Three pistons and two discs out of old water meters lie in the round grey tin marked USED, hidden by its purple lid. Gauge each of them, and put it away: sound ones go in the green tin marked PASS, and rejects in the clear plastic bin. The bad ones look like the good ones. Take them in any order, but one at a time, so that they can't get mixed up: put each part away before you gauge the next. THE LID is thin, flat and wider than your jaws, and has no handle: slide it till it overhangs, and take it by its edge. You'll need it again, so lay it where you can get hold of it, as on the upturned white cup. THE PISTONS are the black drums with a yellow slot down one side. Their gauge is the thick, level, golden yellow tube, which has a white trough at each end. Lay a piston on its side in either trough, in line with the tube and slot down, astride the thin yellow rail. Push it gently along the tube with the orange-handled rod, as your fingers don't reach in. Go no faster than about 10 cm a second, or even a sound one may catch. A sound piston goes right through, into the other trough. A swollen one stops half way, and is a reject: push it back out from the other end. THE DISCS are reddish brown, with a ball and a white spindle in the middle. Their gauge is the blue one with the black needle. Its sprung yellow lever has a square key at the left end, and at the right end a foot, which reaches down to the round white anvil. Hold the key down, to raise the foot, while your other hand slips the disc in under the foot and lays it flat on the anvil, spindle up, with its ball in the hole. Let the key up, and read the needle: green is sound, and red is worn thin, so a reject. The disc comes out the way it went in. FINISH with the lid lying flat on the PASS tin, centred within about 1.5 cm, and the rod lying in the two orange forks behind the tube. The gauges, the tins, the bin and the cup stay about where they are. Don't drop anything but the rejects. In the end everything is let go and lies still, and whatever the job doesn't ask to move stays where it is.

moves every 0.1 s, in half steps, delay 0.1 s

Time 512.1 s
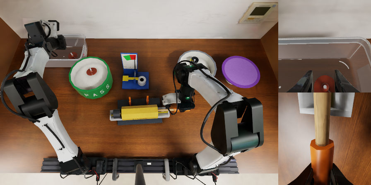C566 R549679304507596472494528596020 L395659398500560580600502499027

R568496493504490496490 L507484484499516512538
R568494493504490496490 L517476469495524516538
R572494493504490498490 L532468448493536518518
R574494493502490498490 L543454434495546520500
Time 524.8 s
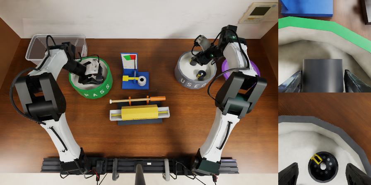C566 R577675379467585541573495569058 L445678345557582499499500400055

R500542502492502500500 L500490500
R502540504494502500500 L500470502508500500500
R502534506496502500500 L500450508514500501500
R502524506 L498432510518500501500
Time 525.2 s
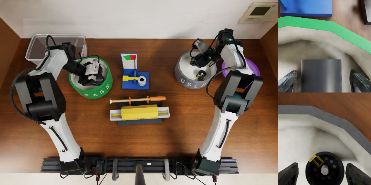C566 R577681379466586538573499568058 L445678345557582499499500400062

R502518508498500498500 L499418514520500503500
R502514508 L499410514522500503500
R502510506 L497420518520500503500
R500508502 L499426514516500501500
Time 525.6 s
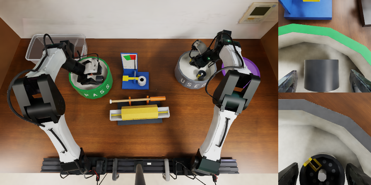C566 R577685380466587537573500568058 L445674345557582501499502400062

L500430510514500501500
L500430510514500501500
L500430510514500501500
L500428510514500501500
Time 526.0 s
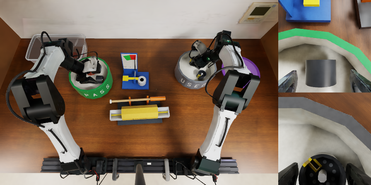C566 R577685380466587536573501568058 L445670344557582500499501400062

L500430510514500501500
L500430510516500501500
L501438512516500501500
L500442510516500501500
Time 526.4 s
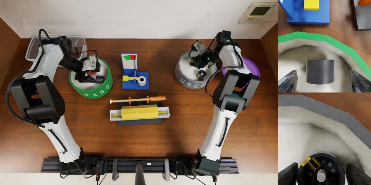C566 R577686380467587536573500568058 L445668344557582499499500400062

L500446510516500501500
L500446510516500501500
L500446510516500501500
L500446510516500501500
L500454510514500501500
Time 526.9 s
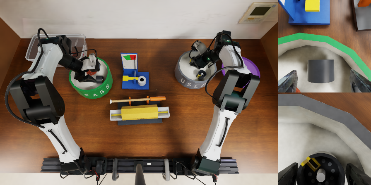C566 R577686380467587536573500568058 L445665344557582501499502400062

L500472506508500500500
L502494502
L502504500
L502504500
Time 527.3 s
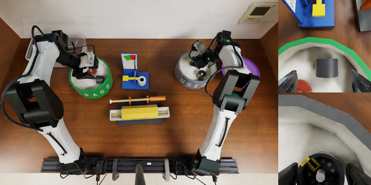C566 R577686380467587536573500568058 L445660345556582506499508400062

L502504500
L502504500
L502504500
L502504500
L500506500
L500506500
L500506500
R500500500500500500473 L500506500
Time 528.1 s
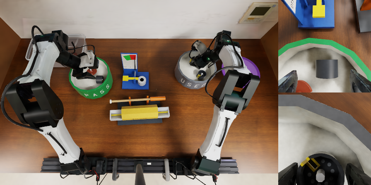C566 R577686380467587536573500568058 L445660346557582506499508400062

R500498500500500500473 L500506500
R500500500500500500486 L500506500
R500500500500500500488 L500506500
R500494500500500500488 L500506500
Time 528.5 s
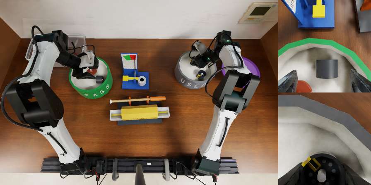C566 R577686380467587536573500568044 L445660346557582506499508400062

R500490500502500500488 L500506500
R500472500506500500490 L500504500
R500454498508500500490 L500506500
R498442492506504502490 L500504500
R493428486506508502490
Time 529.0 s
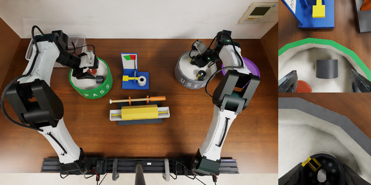C566 R577685380467587537573499568044 L445660346557582506499508400062

R491428482504520504490
R491432478502530506490
R497450478502542506490
R495470476500550506490
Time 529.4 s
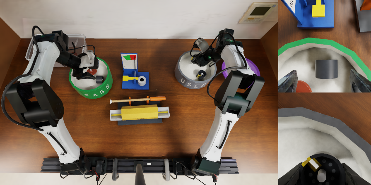C566 R578680380469586541578499563044 L445660346557582505499507400062

R493480474496554506490
R489482474496554508490
R491478476498556506490
R493476476498558506490
